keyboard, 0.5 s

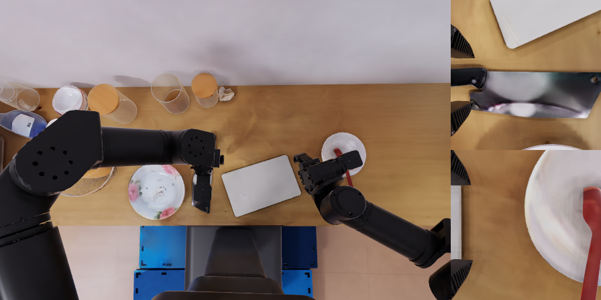R 243 885 10, 0 100 0, 34 0 -94, 85. L -82 863 56, -3 100 1, -100 -3 6, 54. Camera 917, -3 99 11, 100 3 0

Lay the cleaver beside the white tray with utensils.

L> a1 f10 s1
